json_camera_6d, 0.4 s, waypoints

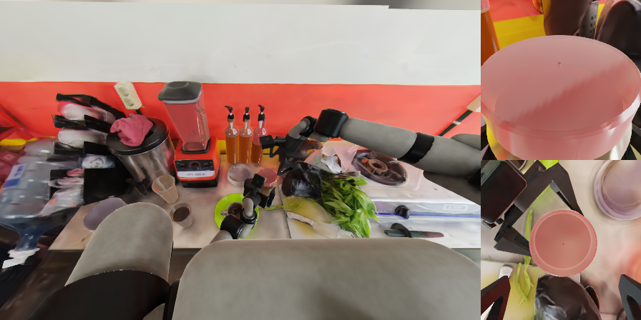R 135 15 576, -34 69 64, -16 -71 68, 89. L 107 105 657, 57 -43 70, 82 41 -41, 84. Base. Camera 636, 1 -70 -71
{"right": {"position": [0.135, 0.015, 0.576], "rotation": [-0.925, -0.128, -0.358, -0.164, -0.715, 0.680], "gripper": 0.089}, "left": {"position": [0.107, 0.105, 0.657], "rotation": [0.111, -0.802, -0.587, 0.816, 0.411, -0.406], "gripper": 0.084}, "base": [0.000, 0.000, 0.000]}

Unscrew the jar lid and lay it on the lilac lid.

{"right": {"position": [0.112, 0.067, 0.624], "rotation": [-0.928, -0.143, -0.343, -0.148, -0.704, 0.695], "gripper": 0.090}, "left": {"position": [0.107, 0.105, 0.657], "rotation": [0.110, -0.801, -0.589, 0.816, 0.411, -0.406], "gripper": 0.042}, "base": [0.000, 0.000, 0.000]}
